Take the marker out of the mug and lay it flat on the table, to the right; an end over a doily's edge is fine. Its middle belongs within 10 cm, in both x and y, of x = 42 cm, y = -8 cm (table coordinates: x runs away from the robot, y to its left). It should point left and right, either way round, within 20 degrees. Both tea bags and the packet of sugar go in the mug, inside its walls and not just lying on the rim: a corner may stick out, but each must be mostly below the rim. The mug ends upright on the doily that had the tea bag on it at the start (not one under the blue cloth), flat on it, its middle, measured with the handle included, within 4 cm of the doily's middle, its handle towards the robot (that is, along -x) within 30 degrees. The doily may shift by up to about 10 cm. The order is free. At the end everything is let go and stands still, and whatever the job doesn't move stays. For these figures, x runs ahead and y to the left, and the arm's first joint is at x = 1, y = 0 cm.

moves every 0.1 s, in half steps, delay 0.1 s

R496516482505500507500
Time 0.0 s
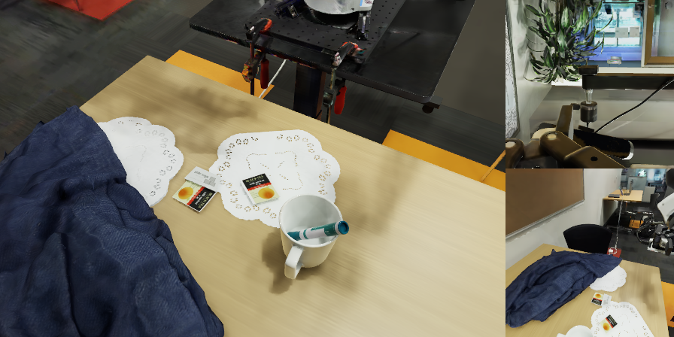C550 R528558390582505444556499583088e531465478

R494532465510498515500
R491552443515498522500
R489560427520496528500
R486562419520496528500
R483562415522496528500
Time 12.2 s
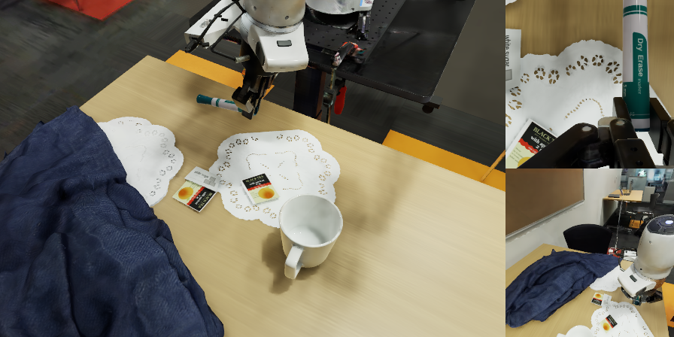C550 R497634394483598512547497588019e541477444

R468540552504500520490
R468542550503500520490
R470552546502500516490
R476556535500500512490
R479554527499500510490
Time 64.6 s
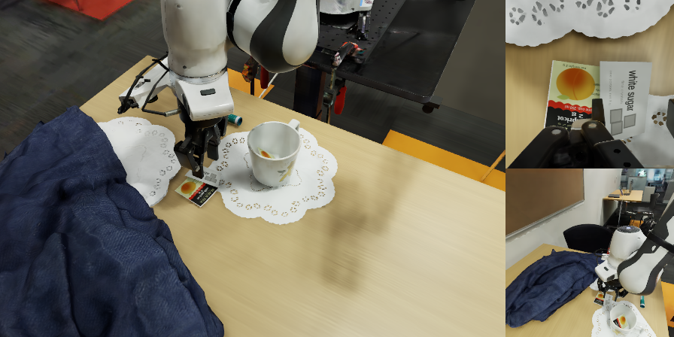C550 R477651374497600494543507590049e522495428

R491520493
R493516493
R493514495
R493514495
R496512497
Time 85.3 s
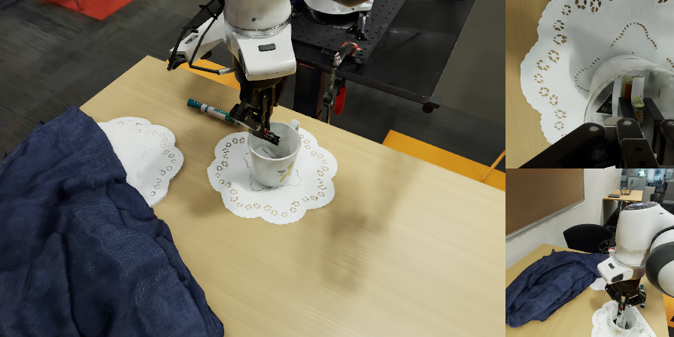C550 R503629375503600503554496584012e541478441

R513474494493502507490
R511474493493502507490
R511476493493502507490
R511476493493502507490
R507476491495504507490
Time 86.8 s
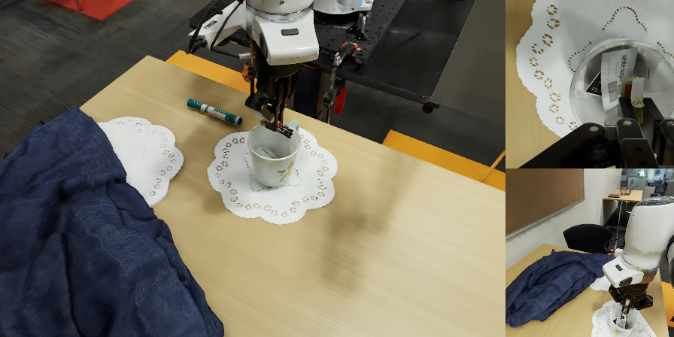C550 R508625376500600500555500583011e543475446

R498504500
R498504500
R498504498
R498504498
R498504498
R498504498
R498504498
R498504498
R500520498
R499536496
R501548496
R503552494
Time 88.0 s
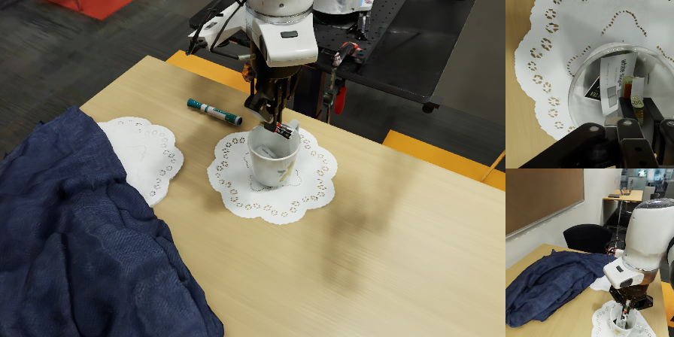C550 R508628377499600500555500583011e544476444

R505548491
R502540488
R500532486
R500526486
R502524486
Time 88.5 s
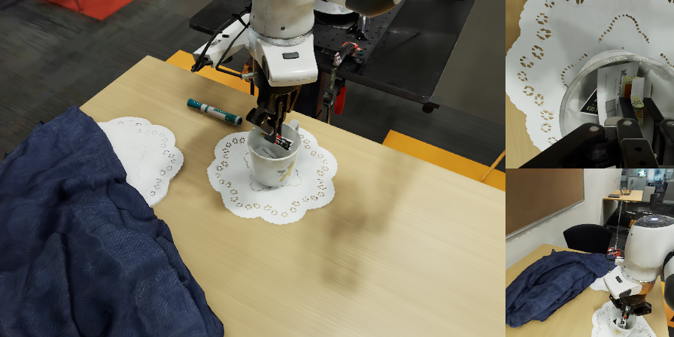C550 R508635377498600501556500583011e544480439

R502524486
R504522485
R504516487497498494540
R504512487497500494540
R502506488497500494540
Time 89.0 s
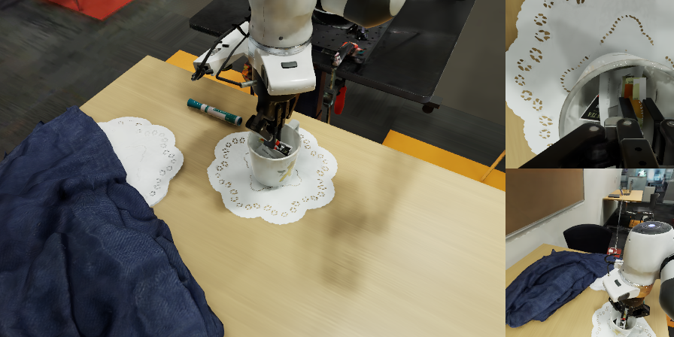C550 R508638377498600501556500583016e544482437

R502504488498500496534
R504504487498498496525
R504504487498498496516
R505504489498498496508
R501504494
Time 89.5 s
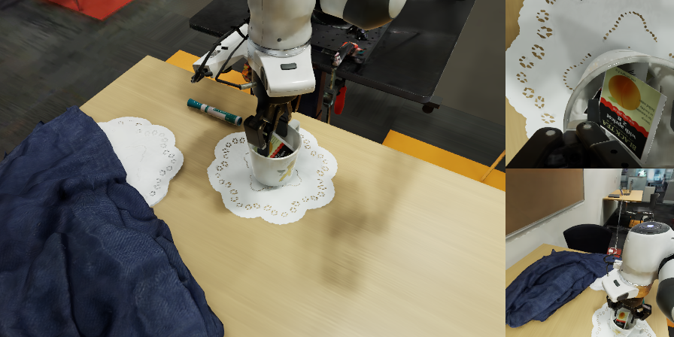C550 R508638376499600501555500583055e543482436

hold
hold
hold
hold
hold
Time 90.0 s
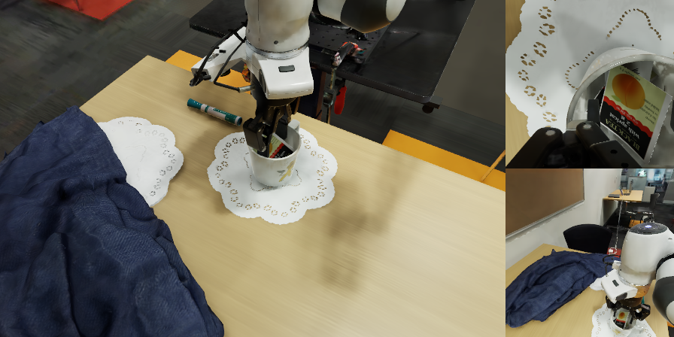C550 R508639375500600500555500584055e542483436

hold
hold
hold
hold
hold
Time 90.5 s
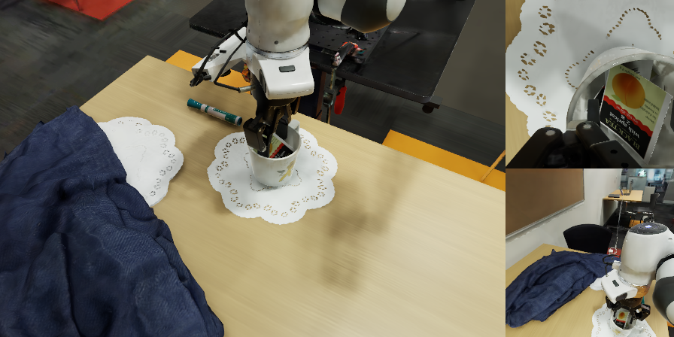C550 R508639375500600500555500584055e543483436

hold
hold
hold
hold
hold
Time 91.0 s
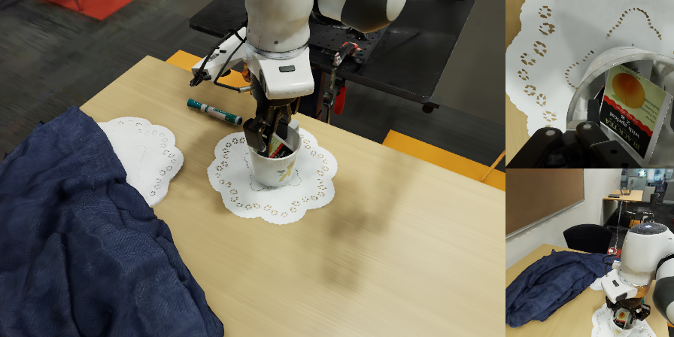C550 R508639375500600500555500584055e543483436

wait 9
R502484502
R502468502
R500440502
R501416506
R503398510502502500510
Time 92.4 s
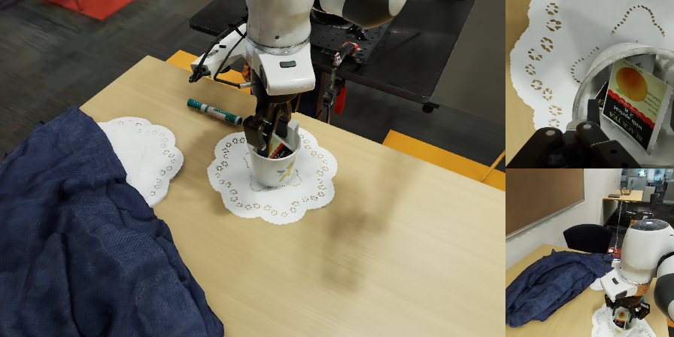C550 R507634373499600499554502584055e543480439

R506390515504502498510
R509394521504502498533
R509404523504502498524
R507434525504502498523
R505464526506502499514
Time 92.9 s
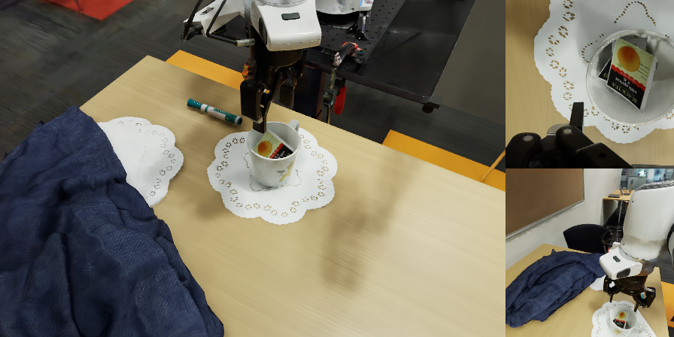C550 R508616372500600497555502584083e544473450

R503486524506502499505
R501498522506502501500
R498500518506502501500
R498500516506500501500
R498498512
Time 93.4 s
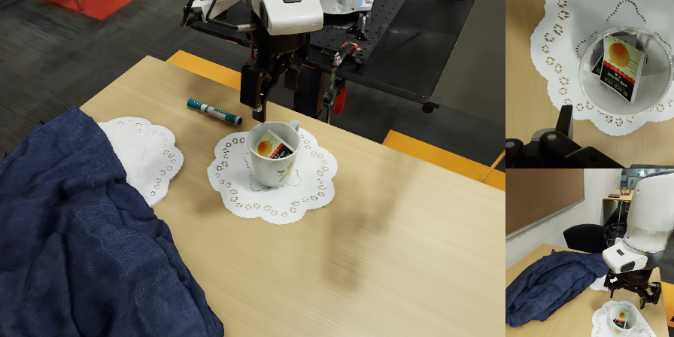C550 R508615374500600499555501583088e543471454

R499496508
R501496504
R500496502
hold
hold
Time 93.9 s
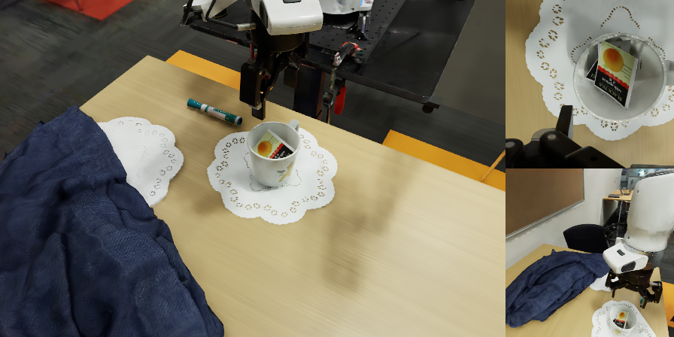C550 R508615375500600500555500584088e543470454

hold
hold
hold
hold
hold
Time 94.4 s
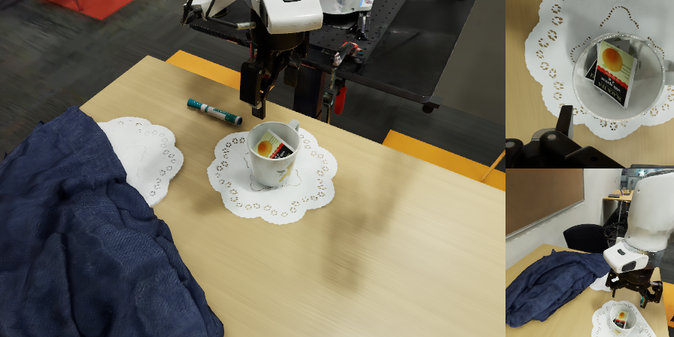C550 R508614376500600500555500583088e543470455

hold
hold
hold
hold
hold
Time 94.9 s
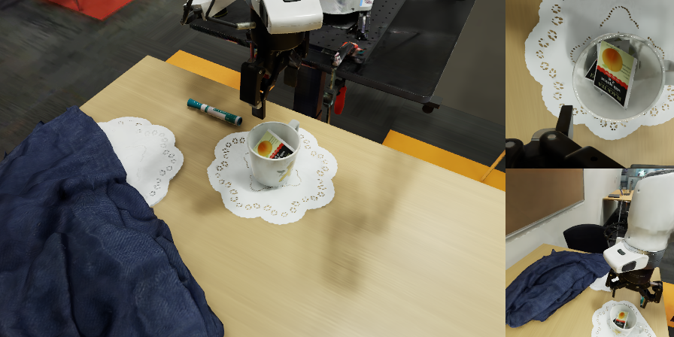C550 R508615376500600500555500583088e543470455

hold
hold
hold
hold
hold
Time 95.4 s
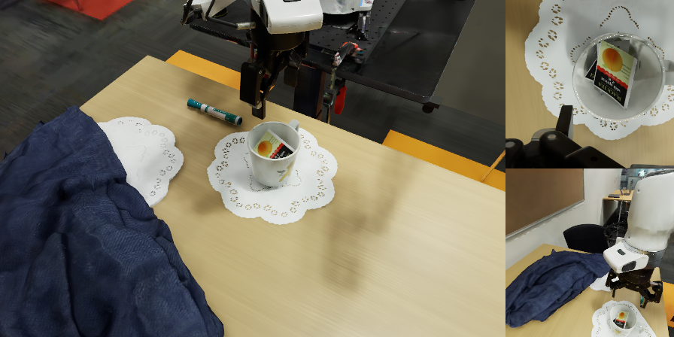C550 R508615376500600500555500583088e543470455

done
